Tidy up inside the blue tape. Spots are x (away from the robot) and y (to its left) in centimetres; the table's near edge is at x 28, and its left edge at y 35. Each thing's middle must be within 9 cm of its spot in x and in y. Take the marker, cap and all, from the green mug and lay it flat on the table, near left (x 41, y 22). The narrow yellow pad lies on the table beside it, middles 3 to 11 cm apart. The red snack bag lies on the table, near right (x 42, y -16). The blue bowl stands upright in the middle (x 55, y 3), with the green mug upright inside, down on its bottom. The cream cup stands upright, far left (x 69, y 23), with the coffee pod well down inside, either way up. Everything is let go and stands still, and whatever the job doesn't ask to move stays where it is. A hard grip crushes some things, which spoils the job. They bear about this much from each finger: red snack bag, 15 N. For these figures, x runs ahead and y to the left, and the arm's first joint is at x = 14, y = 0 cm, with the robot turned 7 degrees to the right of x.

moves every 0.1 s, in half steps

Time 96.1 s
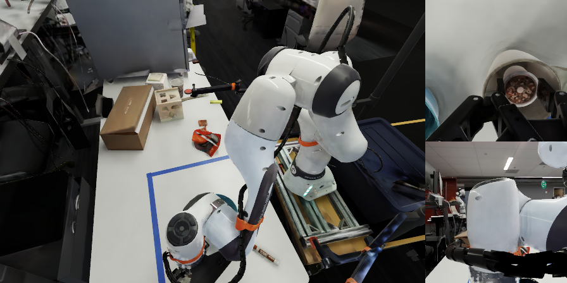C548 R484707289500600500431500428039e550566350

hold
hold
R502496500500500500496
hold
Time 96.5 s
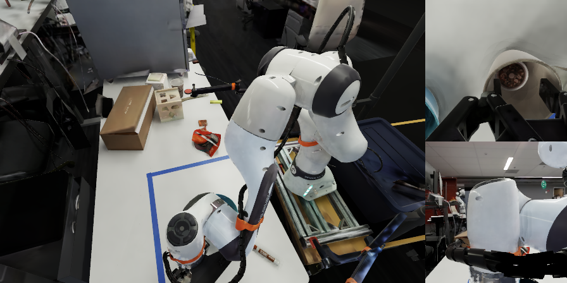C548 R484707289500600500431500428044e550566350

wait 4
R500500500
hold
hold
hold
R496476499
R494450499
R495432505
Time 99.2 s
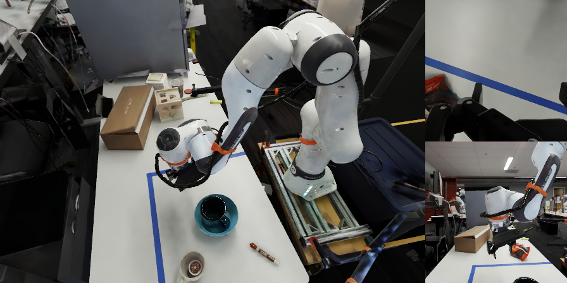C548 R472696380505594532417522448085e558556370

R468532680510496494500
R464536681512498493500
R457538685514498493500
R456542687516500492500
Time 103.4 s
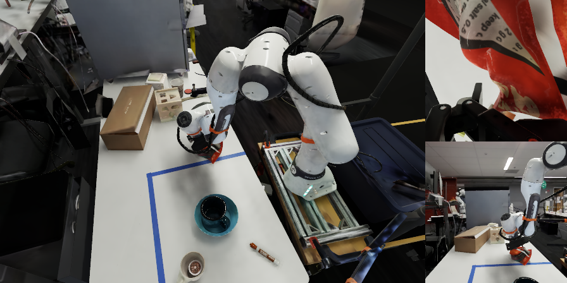C548 R490721451520584551412539471085e536574382

R558492407
R559492409
R557494409
R557492411
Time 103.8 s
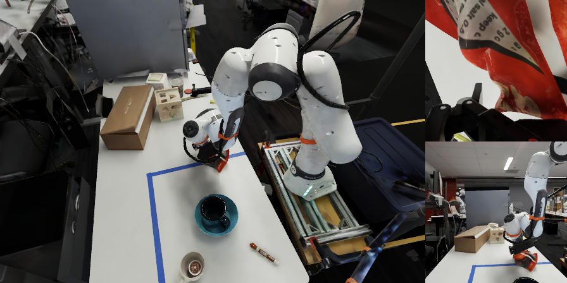C548 R497721437520584551412539471085e540569376

R555492410503504505500
R554492412503504505500
R556492415503504505500
R555490417503504503500
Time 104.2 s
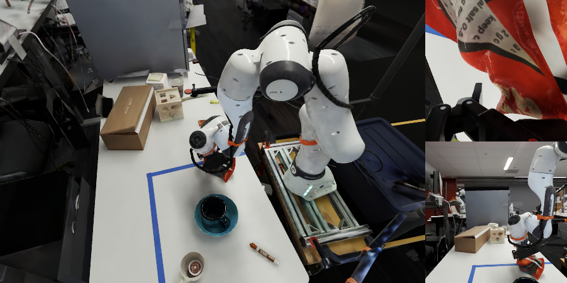C548 R504721423519584551412538470085e544566371

R549488436503504503500
R539488452503506503500
R527488476503506503500
R516488494503506503500
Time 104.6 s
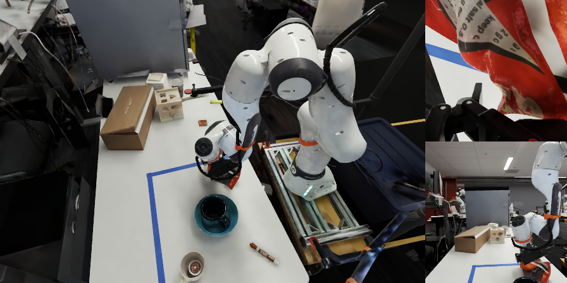C548 R509721415519584550412537470085e547563368

R510488502505506503500
R505488505505506503500
R505490505505504503500
R504490507506504501500
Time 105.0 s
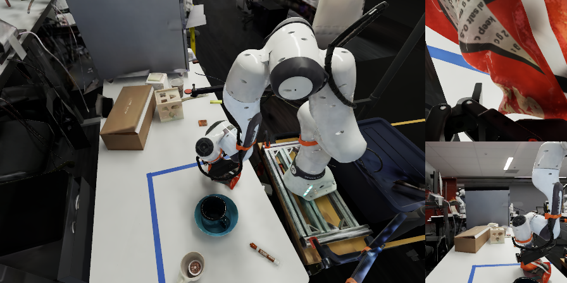C548 R509721415519584550412537471085e548563368

R503490505506504501500
R501492504
R500494502
hold
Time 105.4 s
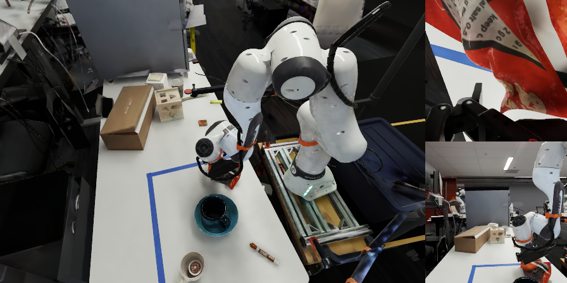C548 R509720415519583552411537473085e549562368

hold
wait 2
R493496511
R488490522
R482482533
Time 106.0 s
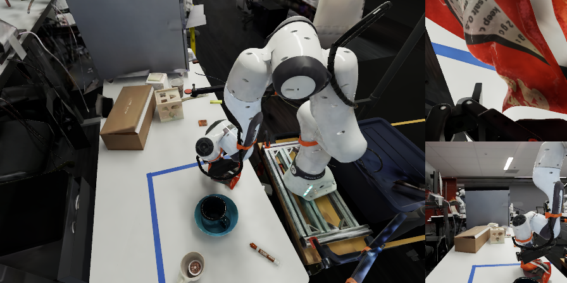C548 R509719417519583552411537474085e549562368

R477476542
R483466545493500496500
R492458550489504495500
R518432554475514492470
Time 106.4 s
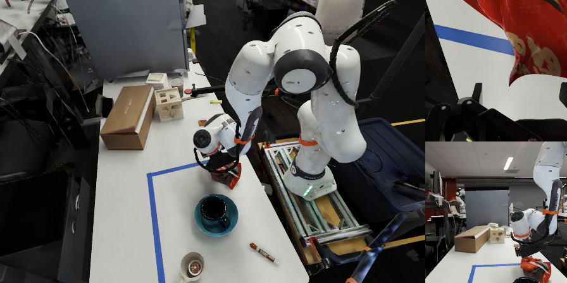C548 R509714423521584551410537476083e553560372

R542406558463524491470
R566380557450534492474
R584362551442538494484
R594352546438542499494
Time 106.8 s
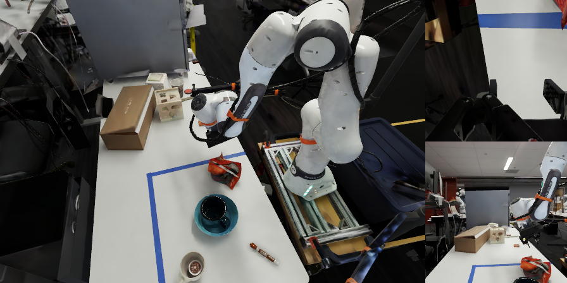C548 R519698434535589528409540487055e569552382

R595350540437542505500
R582348543444544509500
R568348552452544513500
R546346565464544514500
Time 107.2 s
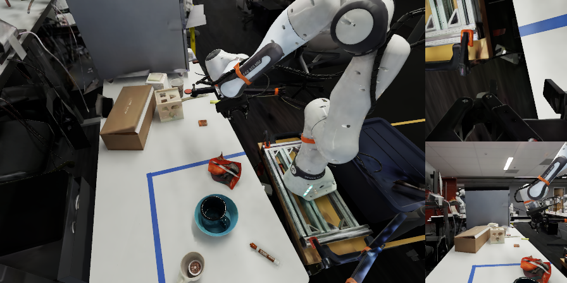C548 R535676442537593494407537501055e592548387

R530344577474544512500
R506346592490540508500
R489348602501538502500
R468362614511538497500
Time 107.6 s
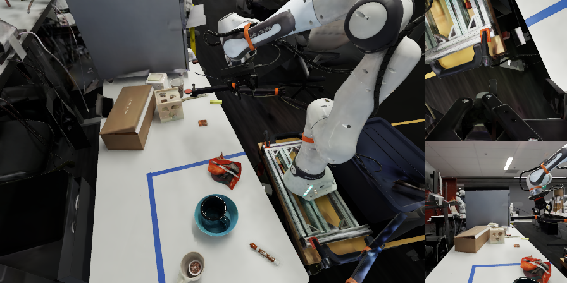C548 R541653455531593482408534519055e600547388

R456376621518540492500
R447414631516544494500
R443448639514548495500
R444500653508554500500
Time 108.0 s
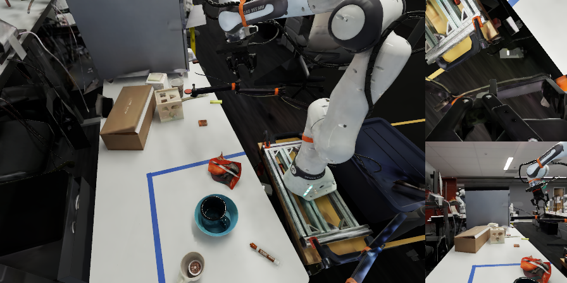C548 R537638471526595482414531541055e591548390

R445536668505560505500
R445580674502562511500
R446610680502562517500
R446636678503558521500
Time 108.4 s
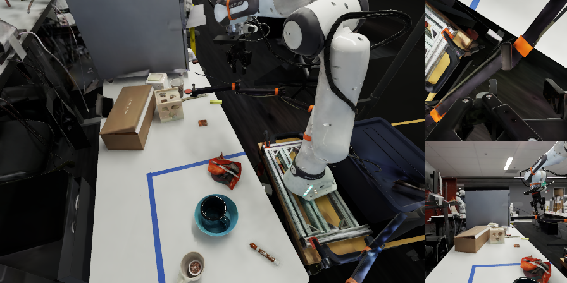C548 R533646490509596474431525568055e571555399

R449650675504556524500
R449658667508554527500
R447660658509554529500
R444666647511556530500
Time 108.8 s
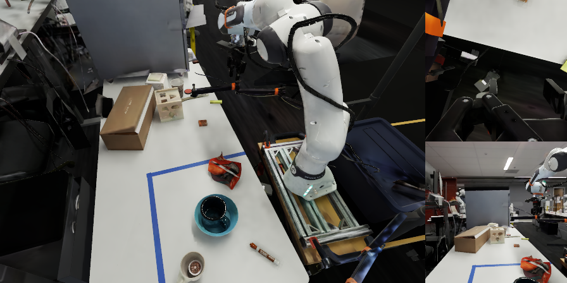C548 R528666510487596476452515586055e559567413

R441668640511558530500
R439672625510558527500
R437678614510558525500
R443668599511554523500
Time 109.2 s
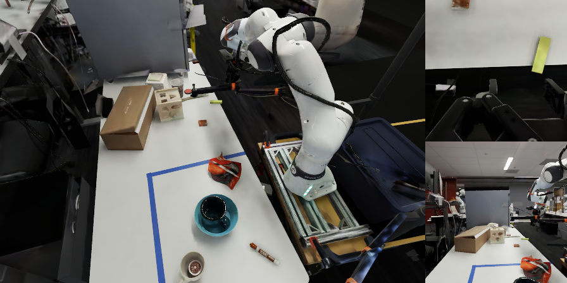C548 R521688525468594487477506597055e555579424

R448656588509550521500
R458626572508540516500
R468600562507532512500
R478566548506522508500
